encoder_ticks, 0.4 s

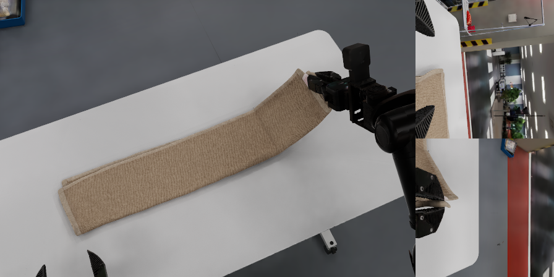R joints -23 -34 -8 -98 -32 64 3, 622 -436 171, 80 0 -60, 0 -100 0, 10. L joints 28 0 12 -114 2 -5 -12, 442 289 120, 99 -3 -10, -4 -100 -6, 95. Camera 158 55 1064, 41 -16 -90, -38 -93 0
1790,1660,1962,937,1678,2780,2088,10,2367,2053,2180,753,2067,1995,1908,95

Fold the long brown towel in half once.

1682,1579,1914,905,1625,2934,2116,0,2367,2053,2180,753,2067,1995,1908,95
